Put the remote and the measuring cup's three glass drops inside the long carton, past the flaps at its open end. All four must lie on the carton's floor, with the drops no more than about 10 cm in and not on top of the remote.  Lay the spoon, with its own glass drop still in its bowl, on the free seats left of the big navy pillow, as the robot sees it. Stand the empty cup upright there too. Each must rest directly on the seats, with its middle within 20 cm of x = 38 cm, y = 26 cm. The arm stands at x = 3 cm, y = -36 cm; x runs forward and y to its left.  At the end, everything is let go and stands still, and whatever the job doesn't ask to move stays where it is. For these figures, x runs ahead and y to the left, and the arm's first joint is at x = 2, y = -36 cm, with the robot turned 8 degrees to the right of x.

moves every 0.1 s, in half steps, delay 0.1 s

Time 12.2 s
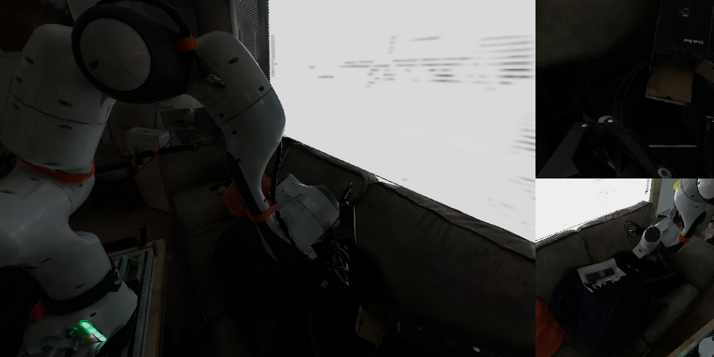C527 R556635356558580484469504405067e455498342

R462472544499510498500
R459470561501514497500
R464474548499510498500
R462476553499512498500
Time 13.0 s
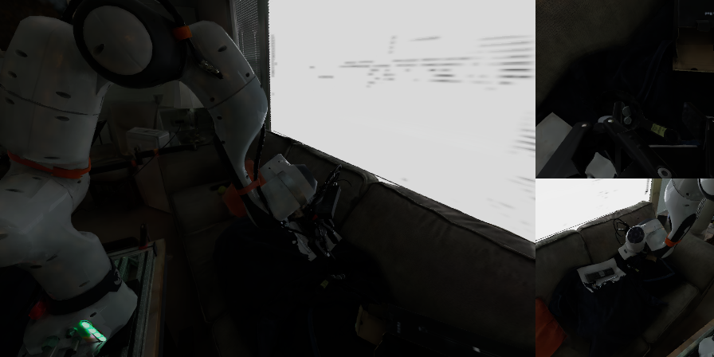C527 R549630376557580483458511410067e449494348

R455486557509526495500
R452486565511530495500
R458488550506524495500
R457488553506524495500
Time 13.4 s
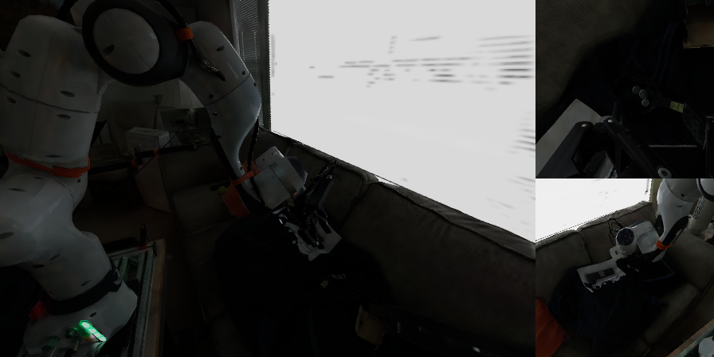C527 R544629386556581482450516415067e447493352

R456488558508526494500
R453488567510530493500
R464488552508524494500
R466486556508524494500
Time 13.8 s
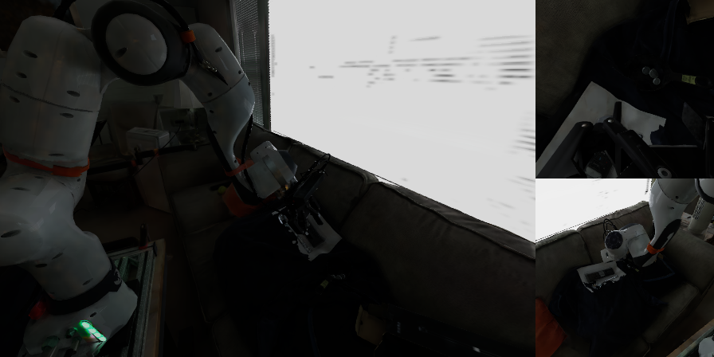C527 R538629397555581481441522423067e446493355

R467486559510526493500
R466488569512530492500
R471490557507524492500
R471492562507526492500
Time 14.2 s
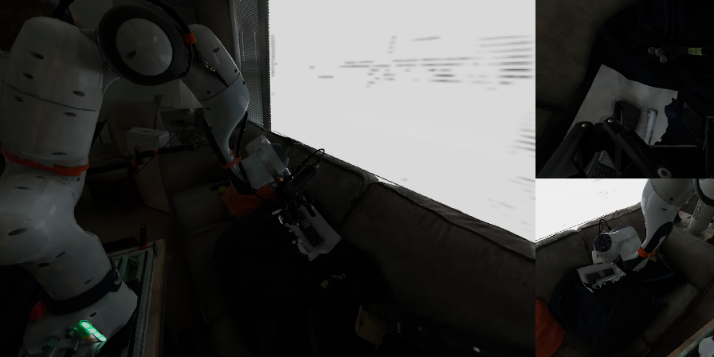C527 R533627409554582481432529432067e444493359

R470496565508528494500
R467498575511530495500
R475502560508524494500
R474504563508524494500
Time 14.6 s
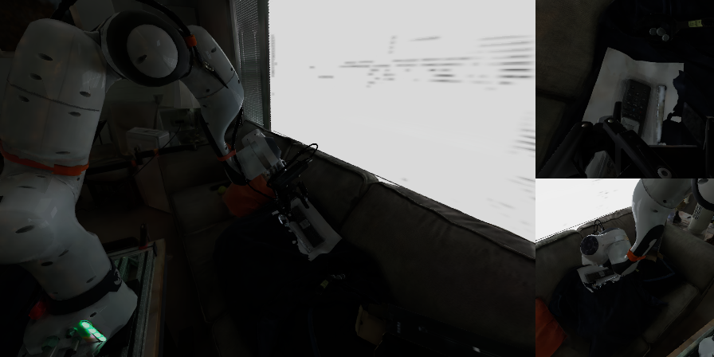C527 R528626420553582480426534443067e442494363

R473504566508526494500
R472504573510528493500
R475502562508524494500
R477504557506524495500
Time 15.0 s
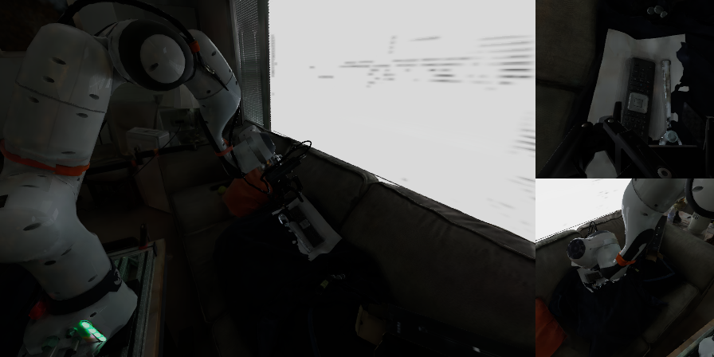C527 R524626429553583480421539452067e441495367

R481504546504522495500
R484504539504520495500
R488504533503518496500
R489504528502516495500
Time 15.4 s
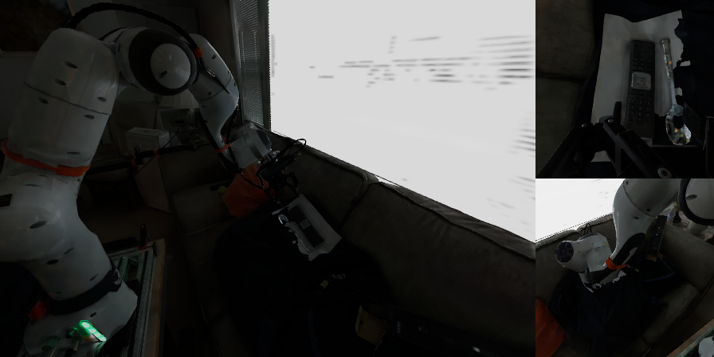C527 R521626437552583480418541461067e441497370

R491502522500514496500
R491502518500512496500
R490502516498512496500
R489502514498510496500
